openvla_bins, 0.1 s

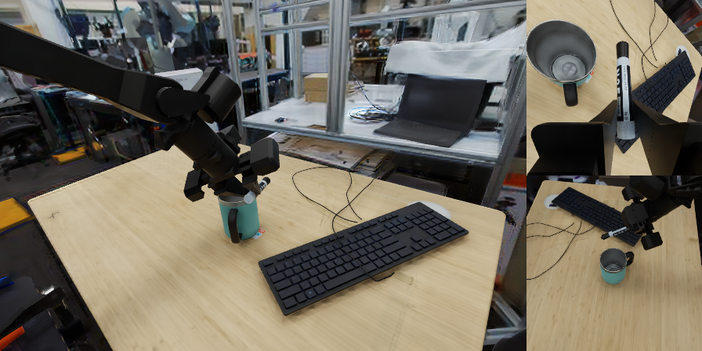R -23 32 511, 51 55 67, 86 -32 -39, 14. Camera 430, -9 -88 -47

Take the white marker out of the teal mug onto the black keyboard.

125 144 129 137 135 136 0
